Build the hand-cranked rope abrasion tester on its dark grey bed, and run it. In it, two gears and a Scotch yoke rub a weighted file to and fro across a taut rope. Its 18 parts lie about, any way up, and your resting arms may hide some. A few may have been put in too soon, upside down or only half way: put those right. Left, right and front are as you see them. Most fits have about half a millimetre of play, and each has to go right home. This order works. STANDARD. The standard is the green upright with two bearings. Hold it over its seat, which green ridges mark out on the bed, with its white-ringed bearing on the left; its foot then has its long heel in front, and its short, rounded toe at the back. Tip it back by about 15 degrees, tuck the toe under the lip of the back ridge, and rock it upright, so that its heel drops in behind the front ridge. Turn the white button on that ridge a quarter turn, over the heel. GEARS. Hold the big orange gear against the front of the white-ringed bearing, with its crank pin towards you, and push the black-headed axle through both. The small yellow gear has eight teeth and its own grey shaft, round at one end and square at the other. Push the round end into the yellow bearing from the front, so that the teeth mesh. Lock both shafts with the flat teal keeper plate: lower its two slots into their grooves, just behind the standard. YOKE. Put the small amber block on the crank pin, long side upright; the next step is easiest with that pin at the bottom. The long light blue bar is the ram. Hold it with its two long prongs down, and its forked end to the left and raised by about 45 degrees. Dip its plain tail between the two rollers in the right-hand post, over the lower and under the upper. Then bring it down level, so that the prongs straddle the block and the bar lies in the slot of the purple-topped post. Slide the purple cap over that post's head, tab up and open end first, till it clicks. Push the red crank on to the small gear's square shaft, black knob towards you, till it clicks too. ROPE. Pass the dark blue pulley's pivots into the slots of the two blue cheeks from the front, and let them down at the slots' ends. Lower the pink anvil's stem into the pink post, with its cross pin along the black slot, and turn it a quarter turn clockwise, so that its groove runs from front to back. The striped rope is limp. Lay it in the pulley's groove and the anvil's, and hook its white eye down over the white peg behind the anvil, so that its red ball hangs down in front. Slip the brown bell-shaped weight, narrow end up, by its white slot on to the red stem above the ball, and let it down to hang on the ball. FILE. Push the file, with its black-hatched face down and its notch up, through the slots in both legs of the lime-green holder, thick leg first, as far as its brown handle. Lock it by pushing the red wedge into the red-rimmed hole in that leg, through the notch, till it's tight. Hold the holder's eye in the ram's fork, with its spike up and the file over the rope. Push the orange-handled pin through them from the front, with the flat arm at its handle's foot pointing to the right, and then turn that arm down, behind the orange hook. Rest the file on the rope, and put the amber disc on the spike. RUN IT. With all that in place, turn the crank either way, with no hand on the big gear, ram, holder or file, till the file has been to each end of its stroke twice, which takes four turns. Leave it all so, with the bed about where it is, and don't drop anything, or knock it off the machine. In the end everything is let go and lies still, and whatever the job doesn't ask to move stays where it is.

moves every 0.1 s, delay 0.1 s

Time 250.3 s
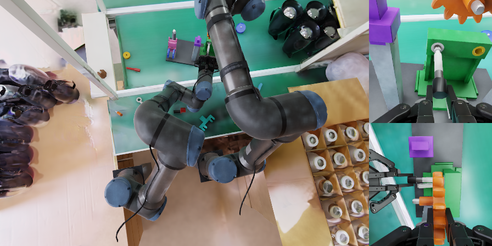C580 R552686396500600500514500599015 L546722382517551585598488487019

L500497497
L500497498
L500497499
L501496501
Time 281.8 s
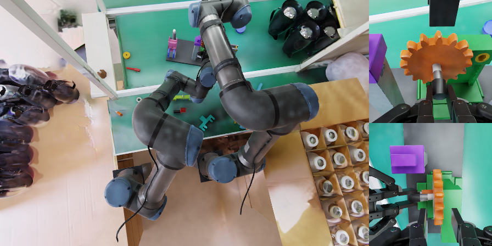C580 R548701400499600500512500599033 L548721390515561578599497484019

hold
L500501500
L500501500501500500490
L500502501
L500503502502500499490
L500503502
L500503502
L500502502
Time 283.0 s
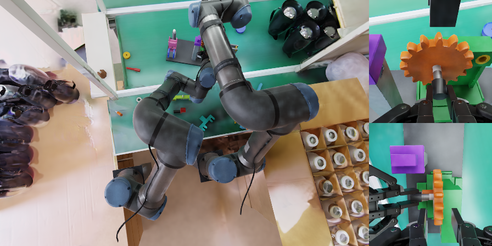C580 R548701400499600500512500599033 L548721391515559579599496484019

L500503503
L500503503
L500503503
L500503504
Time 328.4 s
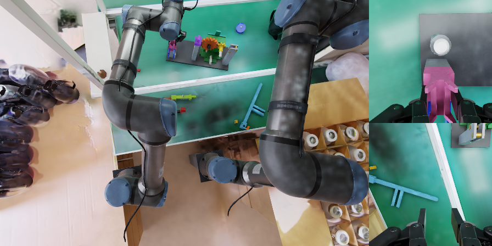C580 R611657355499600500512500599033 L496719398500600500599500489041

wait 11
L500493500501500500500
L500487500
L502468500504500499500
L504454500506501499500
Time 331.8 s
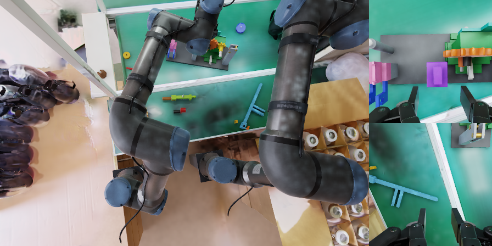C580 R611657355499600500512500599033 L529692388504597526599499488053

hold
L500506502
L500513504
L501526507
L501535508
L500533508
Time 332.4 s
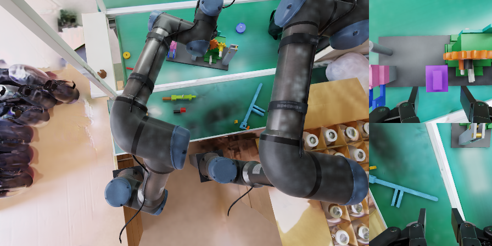C580 R611657355499600500512500599033 L530698391504596526599499488053

L500526506
L499518504
L500514502
L499509501
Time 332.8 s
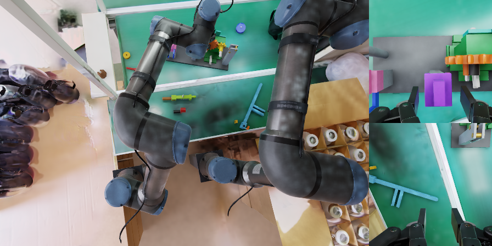C580 R611657355499600500512500599033 L530704392504596526599499488053

L499507500
L499505500500500500460
L499505500500500500460
L499504500500500500460
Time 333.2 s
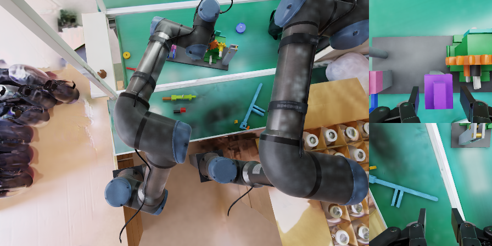C580 R611657355499600500512500599033 L530705393504596527599499488036

L499503500499500500464
L500503499499500500466
L500502499499500500466
L500502500500500500466
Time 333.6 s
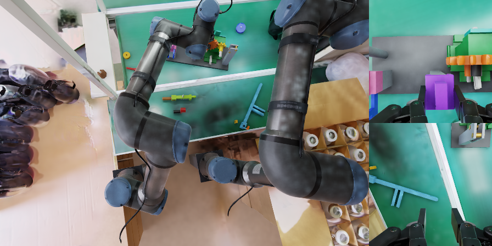C580 R611657355499600500512500599033 L530705393504596526599499488034

L500502500
L500502500
L500502499
L500502499
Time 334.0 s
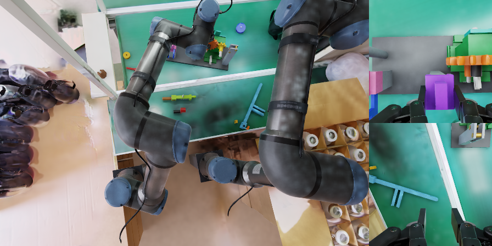C580 R611657355499600500512500599033 L530705393504596526599499488034

L500502499
L500502499
L500502499
L500502499
L500502499
L500502499
L500502499
L500502499
L500501499
L500500499
hold
hold
hold
hold
L500499499
L500498499
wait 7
L500499499
L500499498
L500500497
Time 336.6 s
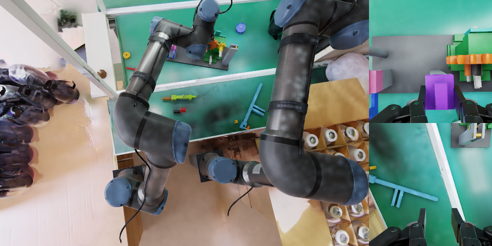C580 R611657355499600500512500599033 L530705392504596526599499488034

L500500500
L500500500
hold
hold
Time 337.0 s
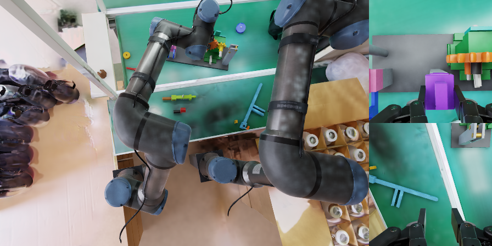C580 R611657355499600500512500599033 L530705392504596526599499488034

L500501499
L500501498
L499501495
L499501494
L499502494
L499501495
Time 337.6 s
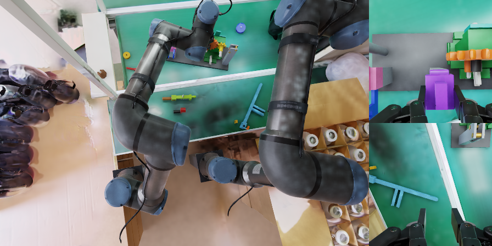C580 R611657355499600500512500599033 L530705390504596526599499488034

L500501496
L500501498
L500501499
hold
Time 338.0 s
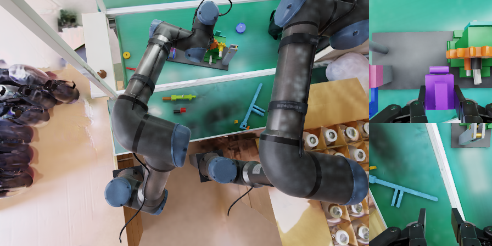C580 R611657355499600500512500599033 L529705389504596526599499488034

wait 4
L500501498
L500501498
L500501497
L500501498
L499501497
L499500497
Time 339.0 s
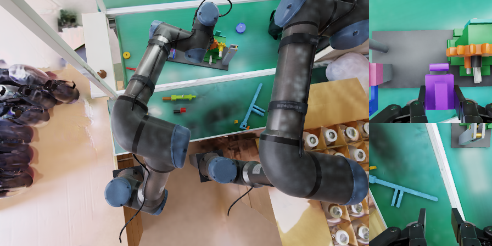C580 R611657355499600500512500599033 L529705389504596526599499488034

L499500496
L500500497
L500500497
L500500497
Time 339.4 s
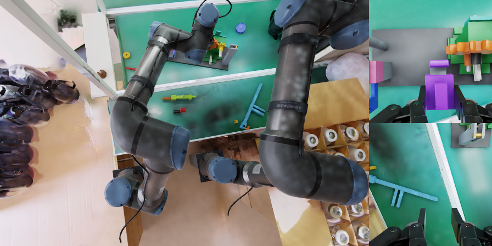C580 R611657355499600500512500599033 L529705387504596526599499488034

L500500497
L500500497
L499499497
L499499497
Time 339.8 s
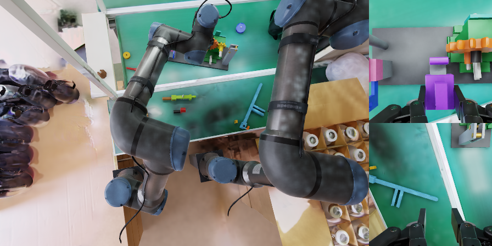C580 R611657355499600500512500599033 L529705386504596526599499488034

L499499498
L500500498
L500500498
L500499497
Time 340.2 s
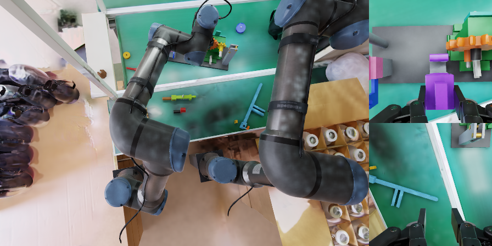C580 R611657355499600500512500599033 L529705385504596526599499488034

L500499497
L500499497
L500499498
L500499498
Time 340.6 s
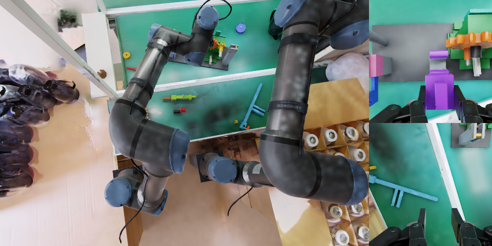C580 R611657355499600500512500599033 L529705384504596526599499488034

L500499497
L500499497
L499500497
L499500498
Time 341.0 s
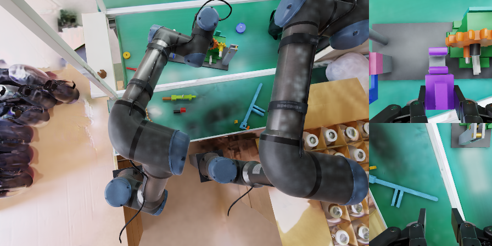C580 R611657355499600500512500599033 L529704383504596526599499488034

L499500498
L500499498
L500499497
L500499497
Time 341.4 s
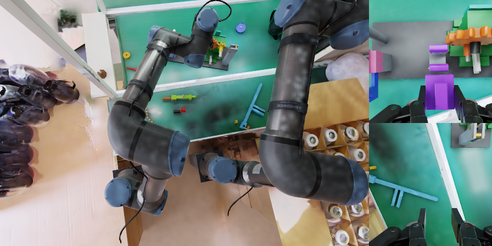C580 R611657355499600500512500599033 L529704382504596526599499488034

hold
hold
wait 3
R498504497502504500500 L499496494500496499490
R497508494504508500500 L498493488499491498490
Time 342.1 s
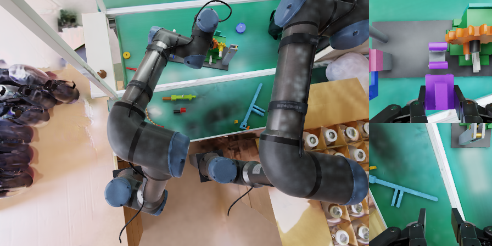C580 R610657355499600500513500599033 L529704382504596526599499488034

R492518486510517500500 L497485477499481494490
R489525481514524499500 L495482470499475492490
R485534473519532499500 L493484475499468489490
R484538471520536499500 L492490485499466488490
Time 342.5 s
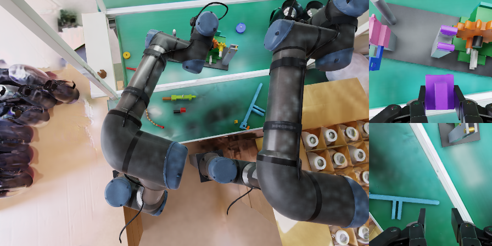C580 R607666349502599516539485591033 L527698372505596527598490517034

R483541469522538499500 L488495494499458483490
R483541469522539499500 L485496494499452480490
R484540469523539499500 L483495494498446478490
R484540469522539499500 L483495494497445477490
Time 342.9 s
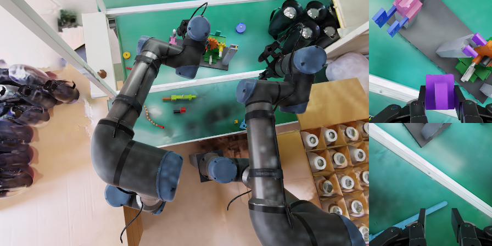C580 R601681337517591538575463554033 L523696370511595530568471567034

R484540469522538499500 L482495494497445476490
R484540468522538499500 L482495495496445475490
R484540468523538499505 L483495494495446475490
R485537471520535499505 L483495495494446475490
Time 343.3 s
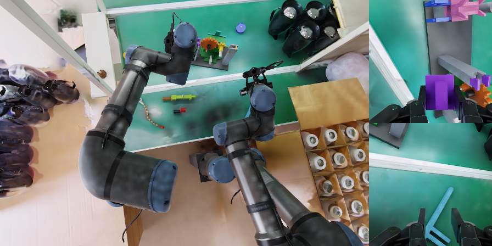C580 R595696326539578548589454502033 L517694368517592536499464593034

R490526480515525499505 L489497496496466484490
R491524481513523499500 L489497497496466483490
R494517486510517499500 L493498498498481490490
R490523482512521500500 L488497496495466482490
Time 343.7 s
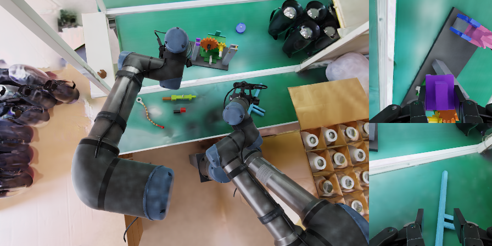C580 R592705318555569546583456466038 L512693366520590540450474583034

R494517486511516500500 L493498498497481490490
R490524481513521500500 L489497497495466482490
R494518485511517499500 L494498499497481490490
R490525480513524499500 L489497496494467481490
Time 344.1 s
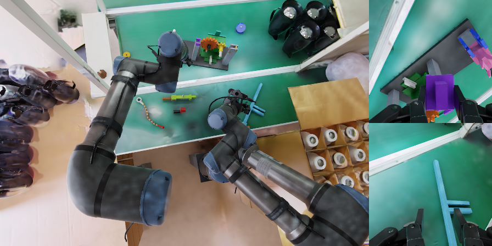C580 R589712312566562542572463442038 L509692365522588543422490562034

R494518485510517499500 L493498498497482489490
R489527478514525499500 L488497496494467481490
R487532473518530499500 L487497496493463478490
R485540467521537499500 L482496494489449469490
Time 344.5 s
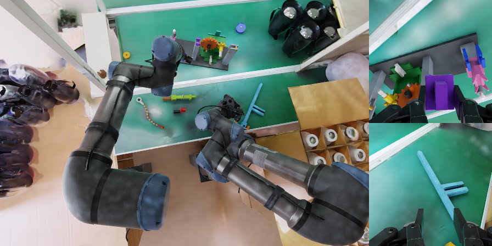C580 R585722304578556530550474417038 L506691364524586545405511530034

R485538468520535499500 L483495495489450469490
R487531475516528500500 L483494494488451468490
R489526479514524499500 L483495494488451467490
R493517486509515500500 L482495494488452466490
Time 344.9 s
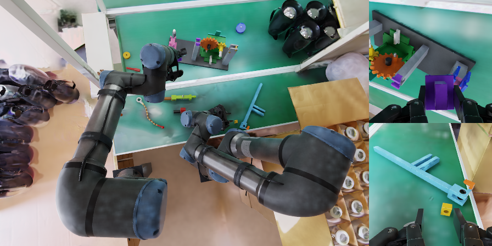C580 R581734294586551510515495401038 L500689361528582550419548467034

R495512490506511500500 L482495494488453466490
R498505496503505500500 L482495494487454465490
R499502498 L482495494486454464490
L482495494485455462490
